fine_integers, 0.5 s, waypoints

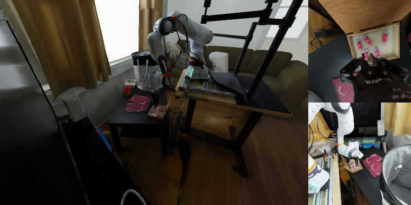R 284 248 54, -12 1 -99, 16 99 -1, 28. Camera -36 1172 744, 29 -78 -55, -94 -35 0
28398,24835,5405,-2408,-30082,70,2798

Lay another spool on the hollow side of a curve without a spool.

29137,24873,2506,-2639,-30407,-54,2750
